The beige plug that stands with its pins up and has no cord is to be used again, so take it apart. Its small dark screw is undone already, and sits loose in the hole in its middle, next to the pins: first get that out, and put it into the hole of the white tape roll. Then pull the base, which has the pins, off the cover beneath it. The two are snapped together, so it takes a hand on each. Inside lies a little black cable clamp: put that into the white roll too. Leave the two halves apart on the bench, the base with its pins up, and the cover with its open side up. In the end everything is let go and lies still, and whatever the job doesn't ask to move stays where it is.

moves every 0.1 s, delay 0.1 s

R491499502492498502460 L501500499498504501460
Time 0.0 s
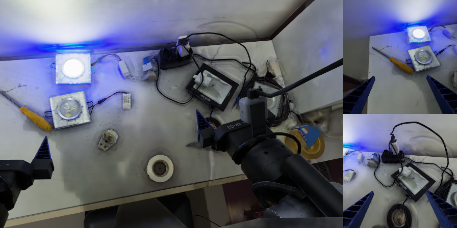C574 R549627289474558577595500532104e586565176 L444632268500561579600500501104e447566151

R482499504484496503460 L503500498496507501460
R477493508483497502460 L503498500496509502465
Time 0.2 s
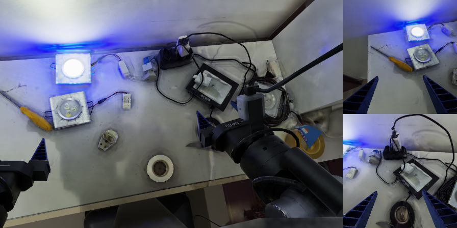C574 R546629289472565571594505533080e587569180 L444633268502563578600500497080e445566152

R476494507483498501460 L503498500496509502484
R474495505483500501460 L503498499496509502494
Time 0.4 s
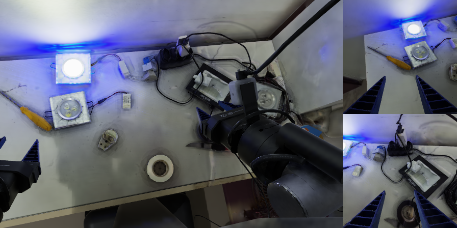C574 R542628289470574560594511534050e587577189 L445633267506565575600501491058e439566153

R475496503483502500474e488535566 L503498499496510502500
R472496501483504499490e485528568 L503498500496510502500
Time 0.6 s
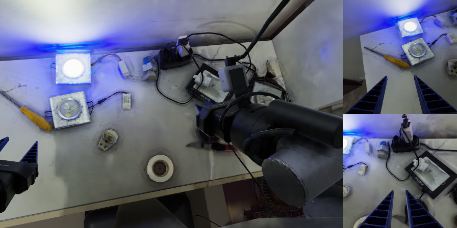C574 R537628289470581550594515531022e585585201 L446633267510568573599502484055e434565154

R474499500484505496500 L502498500496510502500
R473500499485507496500 L503498500497510501500
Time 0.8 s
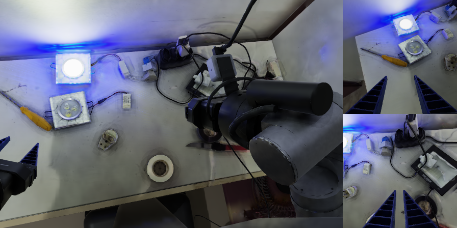C574 R532628289474588540595517525016e581590215 L446633266515571569597502477055e428565156

R473501496484508495500e523487598 L503498499497510501500
R474501495485509494500e550461625 L503499499496509501500
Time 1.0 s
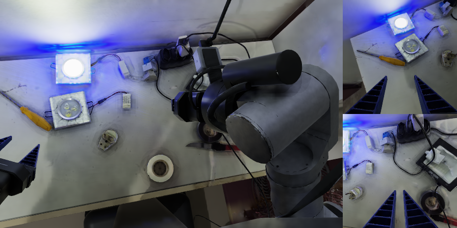C574 R526628288477592532597518517016e576592227 L447632266519572566595502470055e422563159

R484504495484511489500e535449627 L502498499497510501500
R486505495484515487500e503448609 L503498500497510501500
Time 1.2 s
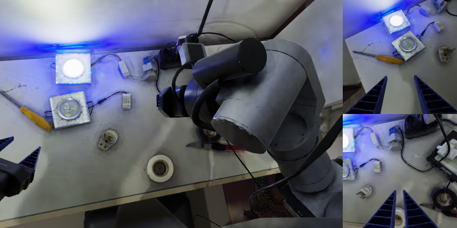C574 R520628287479595524598519512016e582587245 L448632265524574563593501464055e416562161

R487504498486517485500e480455585 L502499499497510501500
R484503499488514486500e464465560 L502499499497510501500
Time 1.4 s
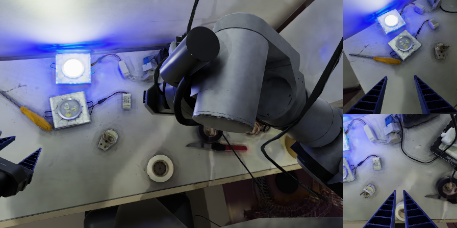C574 R517629285489598514599511498016e582579264 L449632265528576559590500457055e411560165

R480503497490511488500 L501500499497510501500
R473504493492508492500 L501500500499506501500
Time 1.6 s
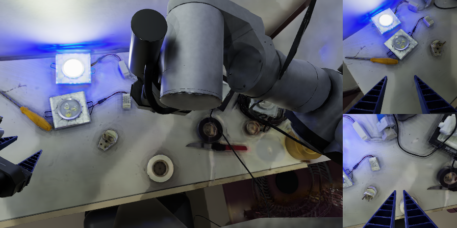C574 R513629284499600506599501488016e575573275 L449632265532577555587500451055e406559168

R469505489494505494500e459490514
R476504491496503496500e469489512
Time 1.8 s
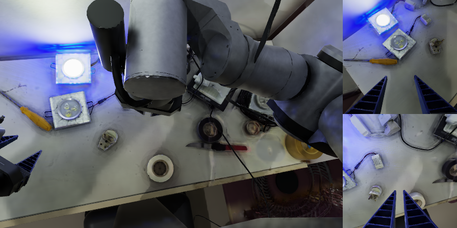C574 R507630282505600500598496483016e566571279 L449632265533578554585500448055e404558170

R475505491499506499500
R471507488501510501500
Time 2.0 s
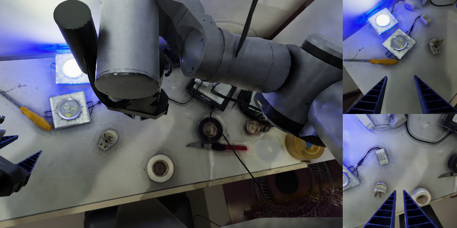C574 R502631280507600498598493480016e560569280 L449632265533578554585500448055e404558170

R467507485501510502500e476497500
R480504491500506501500e486490506
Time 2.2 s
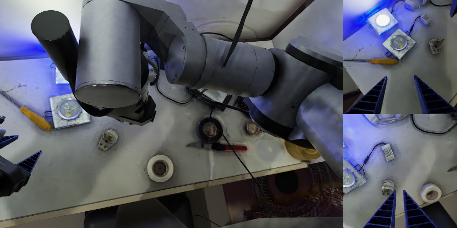C574 R495633277505600498596494472016e556569280 L449632265533578554585500448055e404558170

R485505493501507501500
R483507491501510501500
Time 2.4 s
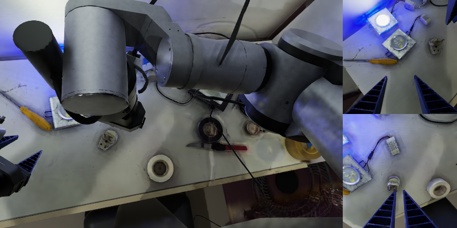C574 R492633276504600498594495467016e553568280 L449632265533578554585500448055e404558170

R482507487500509502500e489497501
R487506491500508501500e493491505
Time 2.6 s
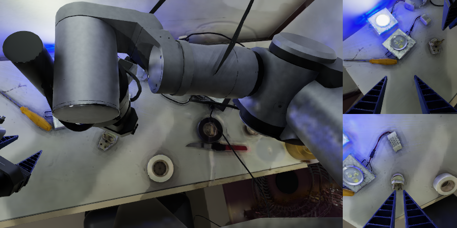C574 R488635273503600498592497460016e551568280 L449632265533578554585500448055e404558170

R494506495501506501500
R496506493501506501500
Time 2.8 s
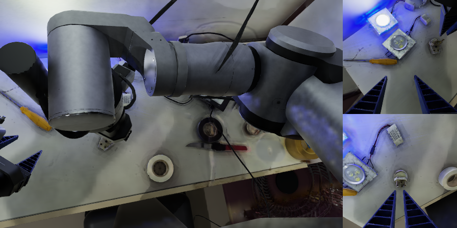C574 R486636272502600499589497455016e549567281 L449632265533578554585500448055e404558170

R497506492501506501500
R497505493500504501500e499490507
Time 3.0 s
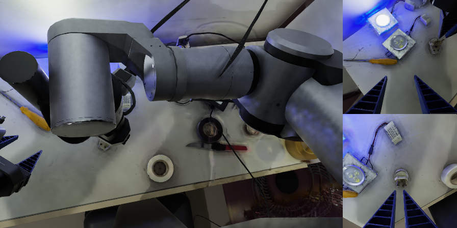C574 R485637271501600499587498451016e549567280 L449632265533578554585500448055e404558170

R498504494500503501500e500486511
R500503499501503500500
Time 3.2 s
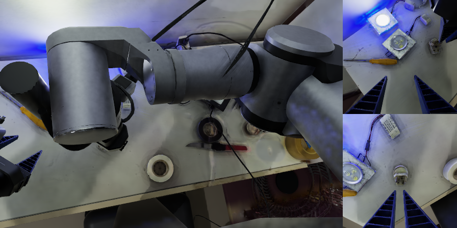C574 R484638269500600499586499448016e549566281 L449632265533578554585500448055e404558170

R499503496500503500500
R498503496500503501500
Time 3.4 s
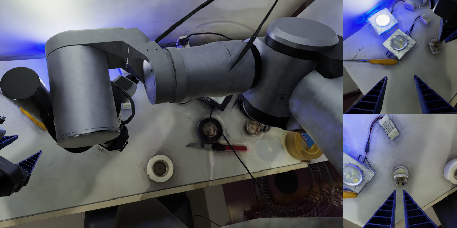C574 R484639269500600500584499446016e549565282 L449632265533578554585500448055e404558170

R498503496500503501500e499494504
R499502497e499493505
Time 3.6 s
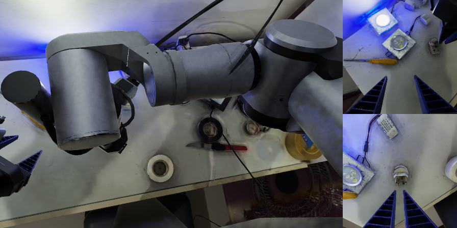C574 R483639268500600499583500444016e549565282 L449632265533578554585500448055e404558170

hold
hold
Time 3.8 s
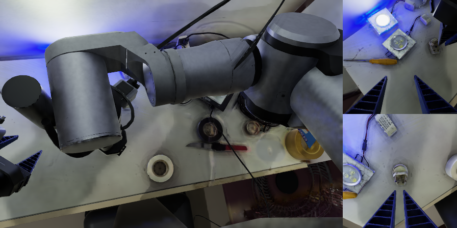C574 R483640267500600499583500444016e549564283 L449632265533578554585500448055e404558170

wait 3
R502505500502499499500
R502511500504498498500
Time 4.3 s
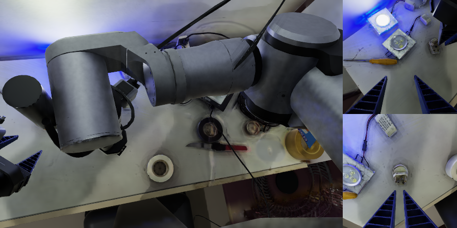C574 R484640268500600500583500444016e549564283 L449632265533578554585500448055e404558170

R501516499505498497500
R501518499505498496500
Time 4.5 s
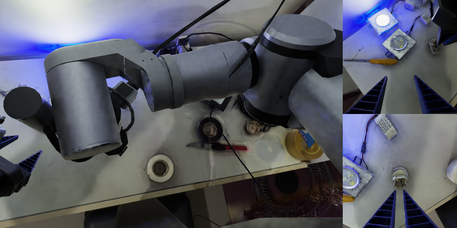C574 R484643268502600504584501445016e548564282 L449632265533578554585500448055e404558170

R502515500503499497500
R502510502
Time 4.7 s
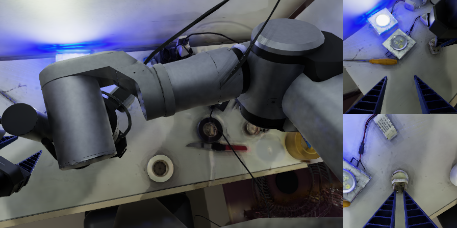C574 R485646268504600507584500446016e546565281 L449632265533578554585500448055e404558170

R502507502e501496503
R501505501e500495503
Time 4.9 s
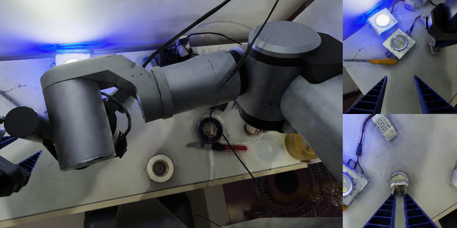C574 R485648268505600507584500446016e546565281 L449632265533578554585500448055e404558170

R501503502
R500503501
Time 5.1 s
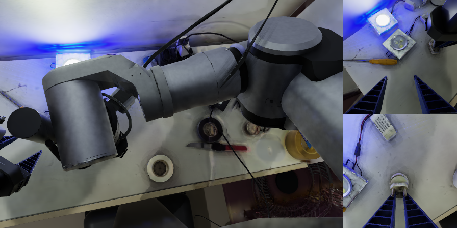C574 R485649268505600507584500446016e545565281 L449632265533578554585500448055e404558170

R501502501500500500495
R501502501500500500495
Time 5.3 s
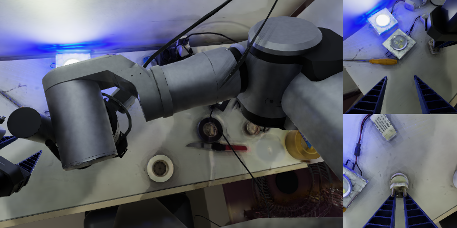C574 R485649268504600507584500446015e545565282 L449632265533578554585500448055e404558170

R501502501500500500494
R501502501500500500495
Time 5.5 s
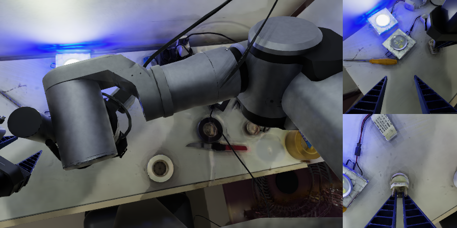C574 R485649268504600507584500446012e546565282 L449632265533578554585500448055e404558170

R502502501500500500495
R502502501500500499495
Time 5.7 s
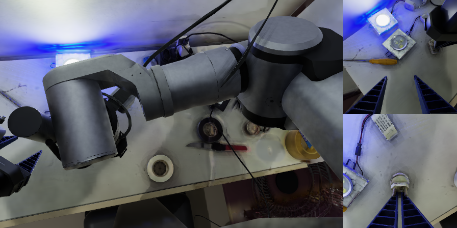C574 R485649269504600507584501446007e546565282 L449632265533578554585500448055e404558170

R502502501500500499495
R502502501
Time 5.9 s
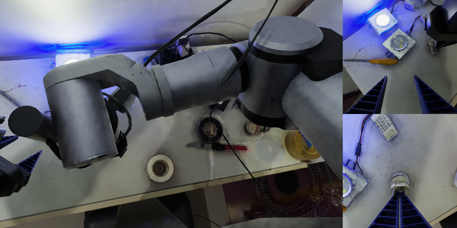C574 R485649269504600507584500446005e546564282 L449632265533578554585500448055e404558170

R502502501
R502502501
R502499501500500500507
R502497501
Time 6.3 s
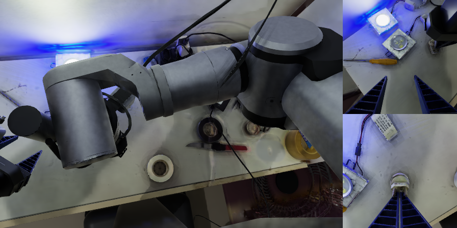C574 R485649269504600507584500446005e546564282 L449632265533578554585500448055e404558170

R501491500
R499485500
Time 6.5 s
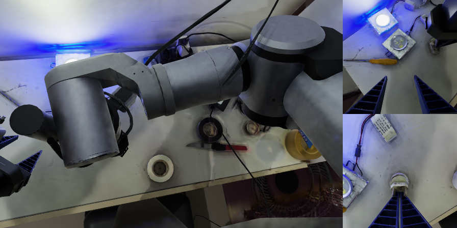C574 R485648269504600507584500446005e546564282 L449632265533578554585500448055e404558170

R499475501
R500468501
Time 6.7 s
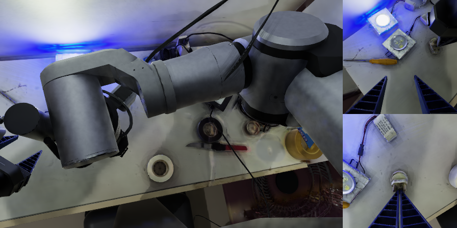C574 R485644269504600507584500446005e546563283 L449632265533578554585500448055e404558170

R498479501
R498493501e497492504
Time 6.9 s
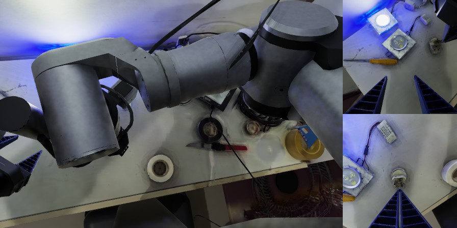C574 R485638269504600507584500446005e546561284 L449632265533578554585500448055e404558170

Re498495503
hold
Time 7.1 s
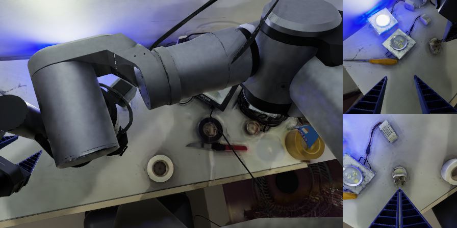C574 R485637269504600507584500446005e546559285 L449632265533578554585500448055e404558170

hold
hold
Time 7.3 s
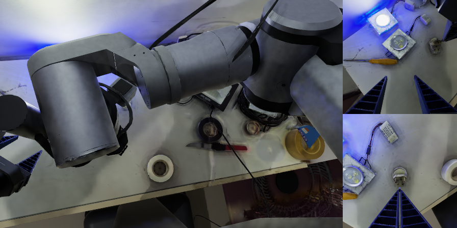C574 R485637269504600507584500446005e546559285 L449632265533578554585500448055e405558170

R514500493499500500500 L511502499
R527500487497500500500 L523505498
R527500487 L524503498501500498500
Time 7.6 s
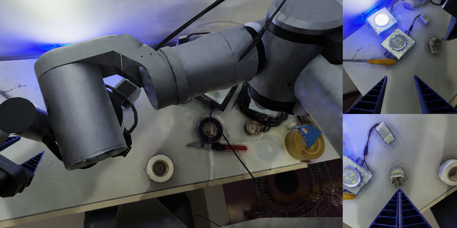C574 R489637267504600506584500446005e549559286 L452633264532578554585501448055e406560169

R525501486497500501500 L527504498
R527502485497500501500 L532507497
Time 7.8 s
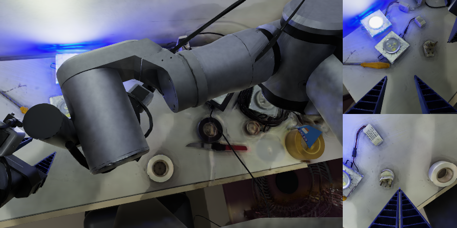C574 R494637265504600504584499446005e554560286 L457634264533577554585500448055e411564168

R528503485497500501500e527499502 L536506497501501498500
R526504485496500501500 L535508499
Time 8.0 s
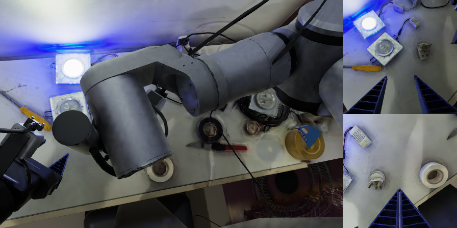C574 R500638262503600502584498446005e560560286 L464635263533577555585500448055e416568167

R527505486496500501500 L533511500501500499500
R525505486497500501500 L531511500
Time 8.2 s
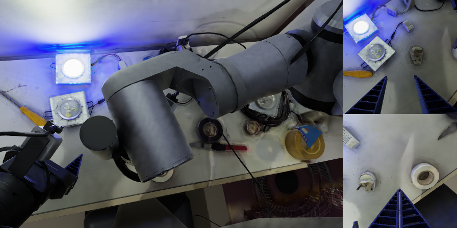C574 R505639260502600499584498446005e566560286 L470637264534576556585501447055e422572166

R516503490 L520508500
R512504492498499500500 L514509503500501499500
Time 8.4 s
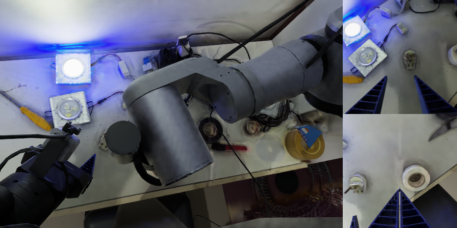C574 R510640257502600498584497446005e570560286 L476639264534575556585500448055e427575166

R512505493 L511511505
R513506493498500500500 L510510505
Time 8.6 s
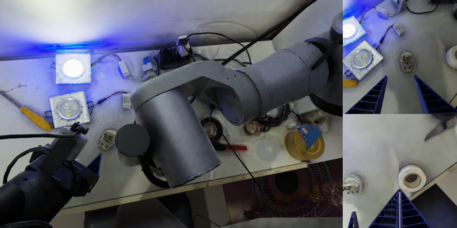C574 R512640256502600497584497446005e573560285 L479640264535575556585500447055e429577167

R509504493 L509508505
R508504496 L507507504501500500500
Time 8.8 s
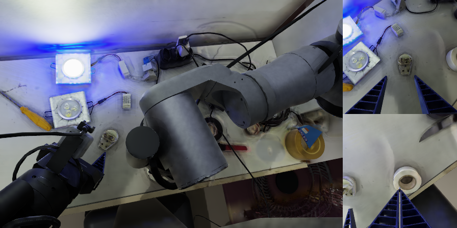C574 R514641255502600496584496446005e575561285 L481642265535575556585500447055e431578168

R506503496 L505506503
R505502496499500501500 L504505501
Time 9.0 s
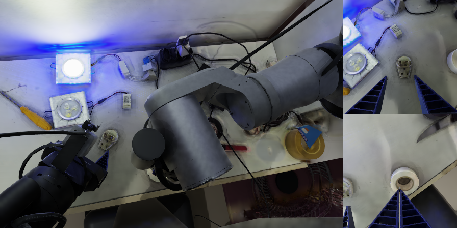C574 R516642254502600495584496446005e576561284 L482643266535575557585500447055e432579168

R504502496e508503496 L504504502
R505502497 L504504502
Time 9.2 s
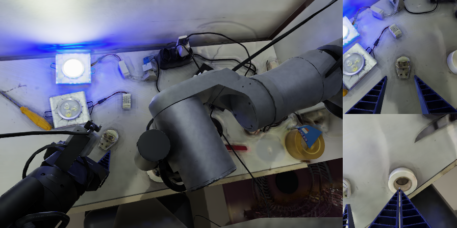C574 R517643253501600495584496446005e578561284 L483644266535575556585500447055e433580169

R504501498 L504504503
R504501498 L504504502
